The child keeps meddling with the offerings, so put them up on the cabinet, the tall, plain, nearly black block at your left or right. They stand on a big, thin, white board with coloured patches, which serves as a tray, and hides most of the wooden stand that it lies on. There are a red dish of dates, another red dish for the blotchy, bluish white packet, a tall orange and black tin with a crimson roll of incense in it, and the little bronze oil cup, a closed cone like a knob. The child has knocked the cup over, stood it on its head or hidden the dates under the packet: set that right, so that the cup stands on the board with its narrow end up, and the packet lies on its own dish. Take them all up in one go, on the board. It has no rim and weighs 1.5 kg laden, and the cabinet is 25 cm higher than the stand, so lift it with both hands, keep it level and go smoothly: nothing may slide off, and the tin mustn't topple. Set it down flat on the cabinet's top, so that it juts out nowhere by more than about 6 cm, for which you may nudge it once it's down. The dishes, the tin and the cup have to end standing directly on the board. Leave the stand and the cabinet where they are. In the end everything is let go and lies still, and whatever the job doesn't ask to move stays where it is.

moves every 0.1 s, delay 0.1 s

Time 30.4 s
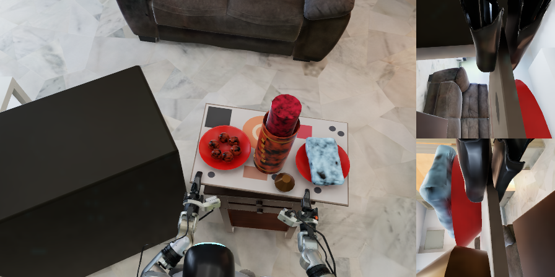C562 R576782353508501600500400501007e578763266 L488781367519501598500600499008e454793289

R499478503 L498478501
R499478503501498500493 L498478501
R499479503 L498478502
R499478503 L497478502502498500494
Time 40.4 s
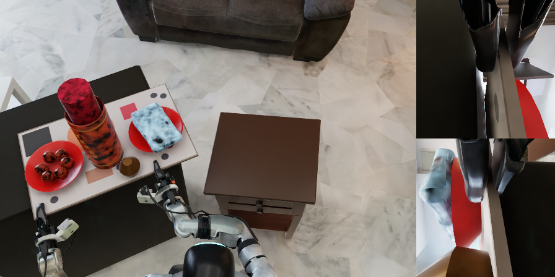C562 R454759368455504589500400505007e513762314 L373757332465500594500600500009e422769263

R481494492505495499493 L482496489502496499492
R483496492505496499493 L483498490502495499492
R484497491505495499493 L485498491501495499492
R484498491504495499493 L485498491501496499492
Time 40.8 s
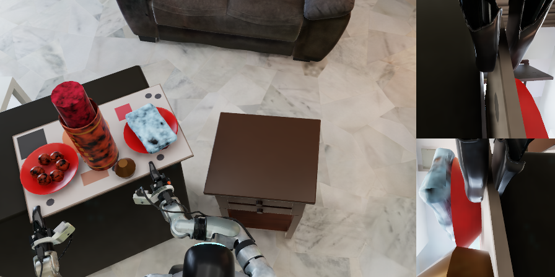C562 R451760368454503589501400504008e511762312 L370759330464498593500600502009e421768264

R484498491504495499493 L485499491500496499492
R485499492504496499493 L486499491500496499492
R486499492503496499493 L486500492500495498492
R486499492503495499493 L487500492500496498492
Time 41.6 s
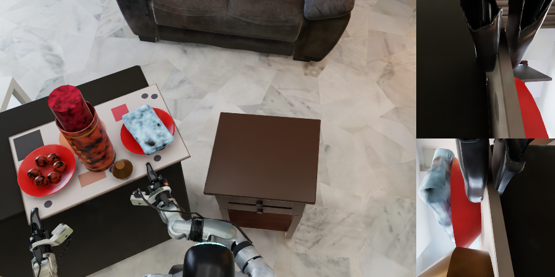C562 R448761368454501589501400502008e509763310 L368761329465497593499600503009e421766265

R487500490502495498493 L488500492499495498493
R487501490502495498493 L488501492499495498493
R487502490502495498493 L488502492499495498493
R487503490501495498493 L488503492498495498493
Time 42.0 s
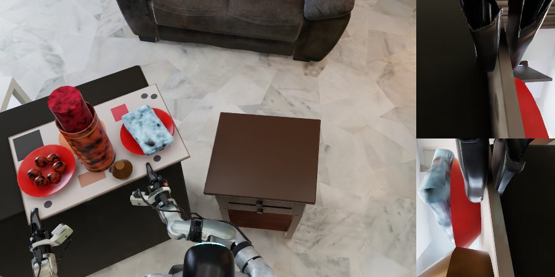C562 R448762368454501589502400501008e508763310 L368761329464497593499600503009e421766265

R487503490501495498493 L488504491498495498493
R487504490501495498493 L488505491498495498493
R487505490500495498493 L488505491497495498493
R487504490500495497493 L488505491497495497493
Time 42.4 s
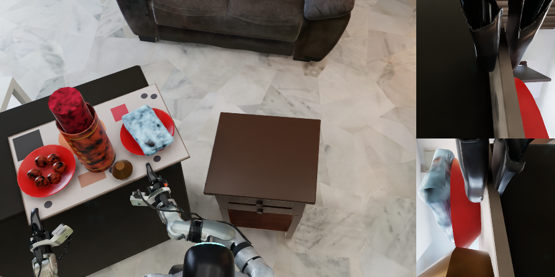C562 R448762368454500589502400501008e508764310 L368762329464496593499600504008e421766265

R487504490500495497493 L488504491497495497493
R488504490500495497493 L488504491497495497493
R488504490500495497493 L488504491497495498493
R487503490500495497493 L488504491497495498493
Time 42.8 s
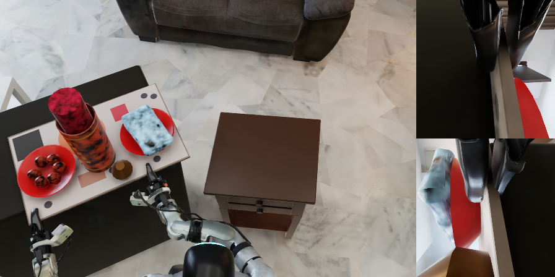C562 R448763368454499589502400500008e508764309 L368762329464496593499600504008e421766265

R487503490500495497493 L489502492498495498493
R490503492500495497493 L490502493498496498493
R492503494499496498493 L492501495499496498494
R494502495499497499493 L494501496500497499494
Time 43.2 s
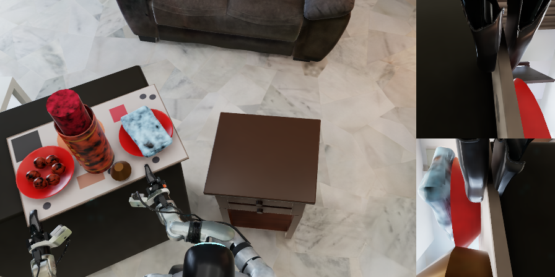C562 R447763367453499588501400499007e507764309 L367762328463498593500600502007e420766265

R496503497 L496501497
R498503498 L497501498
R499503499
R499502500
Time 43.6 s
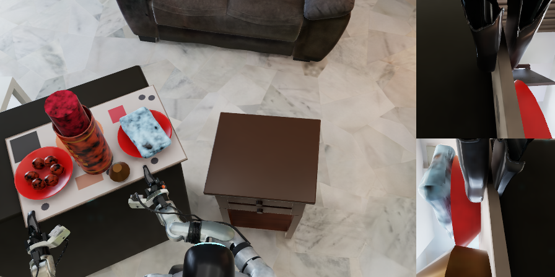C562 R446763366452499587500400499007e507764309 L366762328461499592500600502007e420765265

R500502500
R500502500
R500502500
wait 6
R500501500499500500538 L501501500500500500539
R500501500499500500538 L501501500500500500539
R502500501501501500529 L507499504499504501530
R504499502501502500509 L509497507499505502510
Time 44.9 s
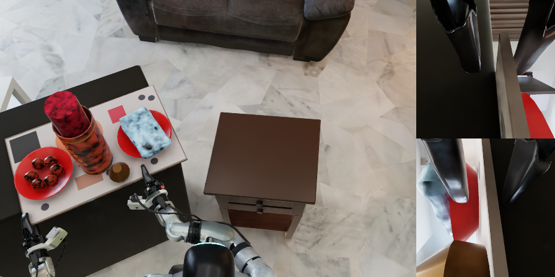C562 R445763365450501586500400501039e507764309 L363763326456499590503600503040e421766265

R503499502 L506499504499503501500
R502500501 L503501502
L502501502
hold
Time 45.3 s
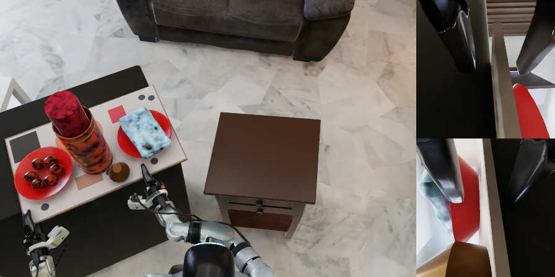C562 R445763365450500587500400500044e507764309 L365762327460498591501600503045e421766265

R503501495 L502501495
R506500490 L504501489
R507500485 L506498485
R507499486 L506494486
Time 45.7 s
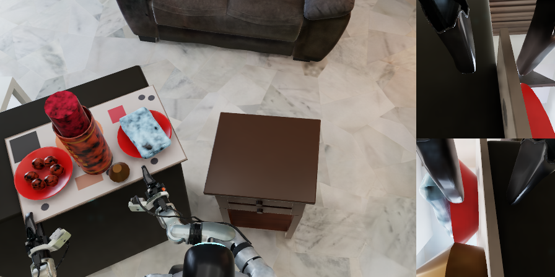C562 R446763363450500587500400500044e508765309 L366764325460501592502600500045e421767263

R506499486 L505494487
R505499488 L504494489
R505499489 L504495489
R506500491 L503495490
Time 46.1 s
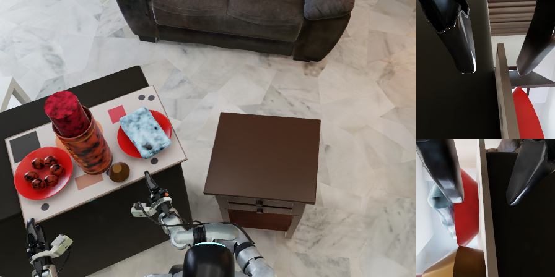C562 R449763359450500587500400500044e511766310 L368764321461500592502600501045e423768258

R505500491 L503496491
R504500492 L502496492
R504499493 L502497492
R504500494 L502496492
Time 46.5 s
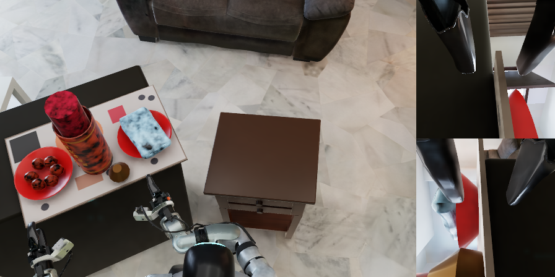C562 R450763356450500587499400500044e512767311 L369764318460500592502600501045e425769256

R504500495 L502497492
R504500496 L501497493
R503499496 L501497494
R503500496 L501497494
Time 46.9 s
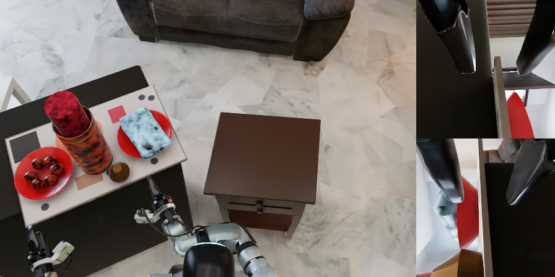C562 R451763354450500587499400499044e513767311 L370763316460499592502600501045e425770254

R503500497 L501497494
R503499497 L501497494
R503499497 L501497494
R503499497 L501498494
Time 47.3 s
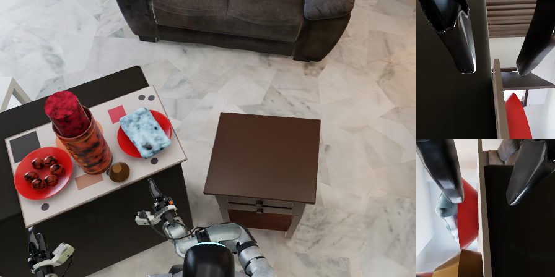C562 R452763353450500587499400500044e513767311 L371763315460499592502600501045e426770253

R503499497e502506498 L501497494
R503499497e502507497 L501498494
R503498497 L501497494
R502496496 L501498494
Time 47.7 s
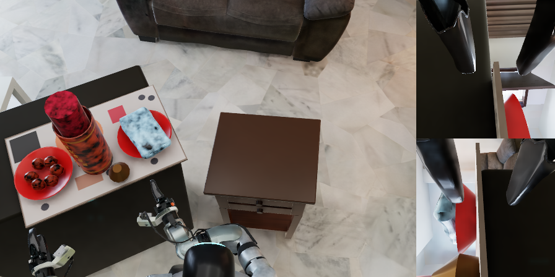C562 R453764352451501587499400500044e514769311 L371763313460499592502600501045e427770252

R502498496 L501497494
R502499498 L501498495
L500497497
L499498498
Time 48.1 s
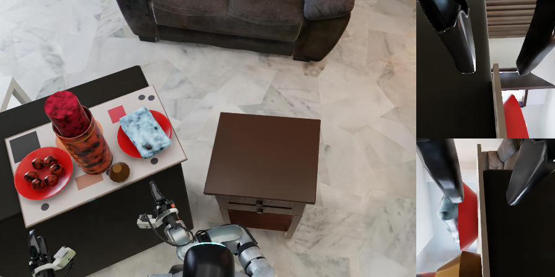C562 R453764351450500587499400500044e514769311 L372763312460499592502600502045e427770251

L499498497
L499498497
L499498498
hold
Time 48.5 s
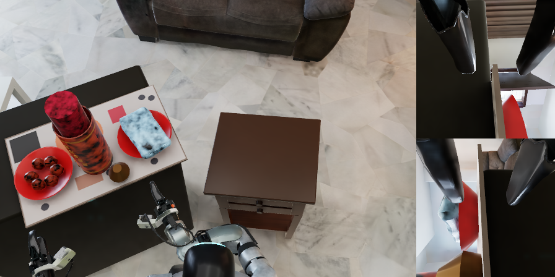C562 R453763351450500587499400499044e514769311 L372763312460499592501600502045e427770251

hold
hold
hold
R500500500500500500460 L500500500500500500460
R500501500500500500460 L500500500500500500460
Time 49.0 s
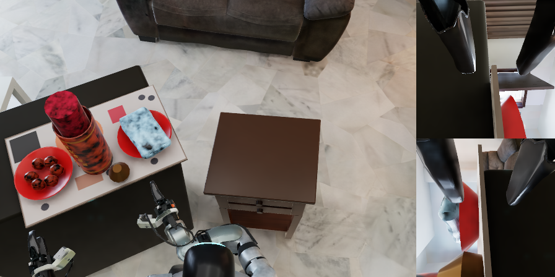C562 R453763351450500587500400500037e514769311 L372763312460499592501600502038e427770251

R500500500500500500470 L500500500500500500469
R500500500500500500490 L500500500500500500489
hold
hold
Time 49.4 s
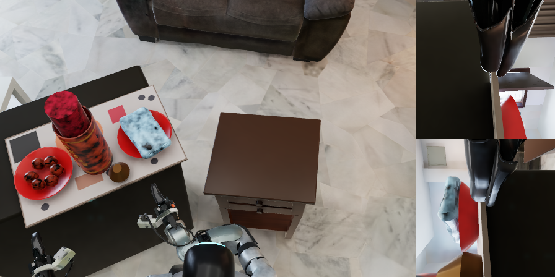C562 R454763351451500587500400500000e514769311 L372763312460498592501600502000e427770251

hold
R498500502 L499500503
R497499505 L498500505
R496500510 L497500511
R494501512 L497501515
R493501513 L495501517
R493502513 L494503517
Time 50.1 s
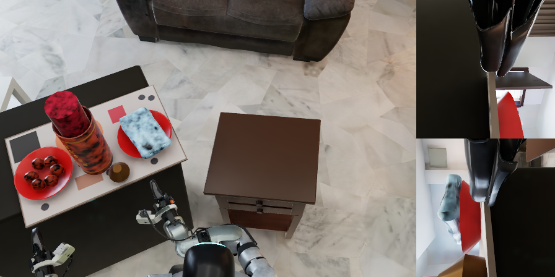C562 R453763354451499587500400499000e514769311 L371761315461497592502600504000e426770253

R493502514 L493504517
R493501513 L493505516
R495501509 L495504510
R495501508 L496505510
